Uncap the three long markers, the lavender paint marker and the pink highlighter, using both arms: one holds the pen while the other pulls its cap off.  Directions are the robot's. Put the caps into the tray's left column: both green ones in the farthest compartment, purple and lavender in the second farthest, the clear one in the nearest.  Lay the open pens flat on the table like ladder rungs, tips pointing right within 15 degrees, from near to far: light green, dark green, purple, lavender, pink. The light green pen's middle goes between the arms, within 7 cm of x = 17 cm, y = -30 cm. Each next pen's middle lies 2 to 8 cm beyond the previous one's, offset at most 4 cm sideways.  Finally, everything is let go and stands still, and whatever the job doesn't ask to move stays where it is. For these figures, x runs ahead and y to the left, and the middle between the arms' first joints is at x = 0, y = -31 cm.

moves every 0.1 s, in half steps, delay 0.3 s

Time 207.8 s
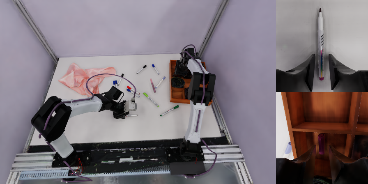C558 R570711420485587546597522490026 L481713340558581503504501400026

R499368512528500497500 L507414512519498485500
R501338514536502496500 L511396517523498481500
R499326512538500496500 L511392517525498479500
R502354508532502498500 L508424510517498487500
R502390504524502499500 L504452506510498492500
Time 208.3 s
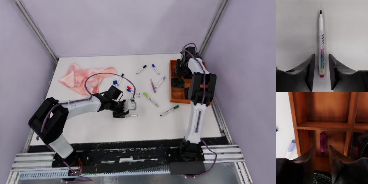C558 R570702421486584552597522491026 L482707341561579508505506400026

R500422502518502499500 L502472504506498496500
R500434502514500499500 L502476504
R498430500516500499500 L502476506504498496500
R500420500518502499500 L502476506504498496500
R496414500520500499500 L504476506506498496500
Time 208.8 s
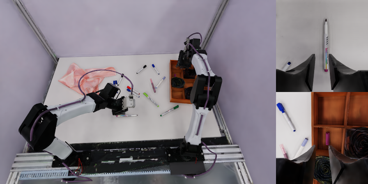C558 R570687422487578561598521494026 L483700342565576512505511401026

R494412498522500499500 L504476506506500496500
R467432488518496495500 L504482508
R439452481514492493500 L504490506
R441468481512492493500 L502496506
R427480483512488493500 L502498504
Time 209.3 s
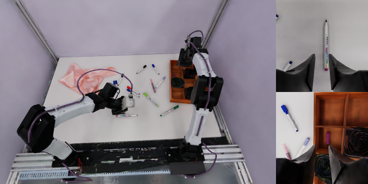C558 R570682421488576563598521494026 L483698342565575513505513401026

R429486483512488491500
R437484483512490491500
R427480483514490491500
R421478484516488491500 L500504502
R431478485516490491500 L500504502
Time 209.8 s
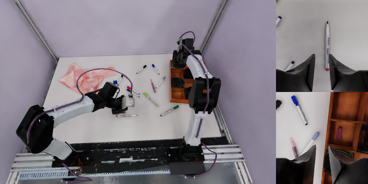C558 R558683417486577562599517501026 L483697342566574513505513401026

R427480485516490491500 L500504502
R425482484516490491500 L498504500
R435482485514492491500 L498504500
R431492483514490491500 L498504500
R433498485514490491500 L498506500
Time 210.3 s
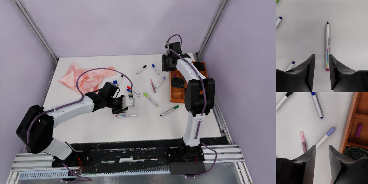C558 R543686412485578561599511511026 L483696342566574514505514401026

R445502485514492493500 L498504500
R456510492514494495500 L498504500
R470512499514496497500 L498504500
R482514503514498497500 L500504500
R486510505514498499500 L500504498
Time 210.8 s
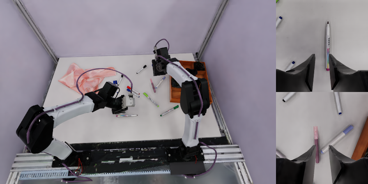C558 R530691407485579560598504519026 L483696342566574514505514401026

R488510505512498499500
R490510506512498501500
R492512506510498500500
R494514506508498500500
R494514504508498500500
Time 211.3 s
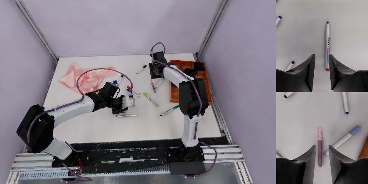C558 R527696406485578561598502522026 L483697342566574514505513401026

R494518504506498500500
R494522500
R494518500
R494514502
R494512500
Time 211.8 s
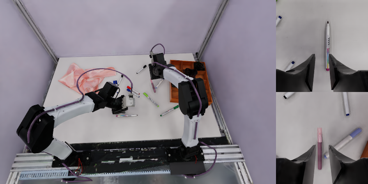C558 R527697407485576563597501523026 L483697342566574514505513401026

R494512500
R494510500
R494506500
R496500502
hold
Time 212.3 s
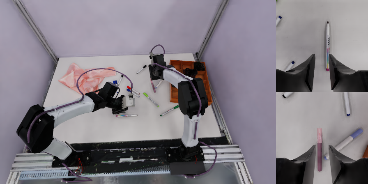C558 R526700407484576563597501523026 L483697342566574514505513401026

hold
hold
hold
R498498508
R493498516500502500500
